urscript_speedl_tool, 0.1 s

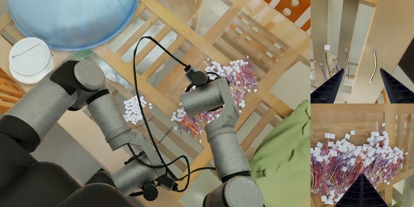R 211 935 262, 22 91 35, 68 -40 61, 2. L -50 975 -3, 0 100 0, -44 0 -90, 80. Camera 996, 0 97 23, 100 0 0

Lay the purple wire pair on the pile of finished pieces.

speedl(in_tool([-0.003, -0.013, 0.029, 0.00, 0.00, 0.00]), a=5) # right
rq_move(255) # right
speedl(in_tool([-0.005, 0.002, 0.017, 0.00, 0.00, 0.00]), a=5) # left
rq_move(58) # left
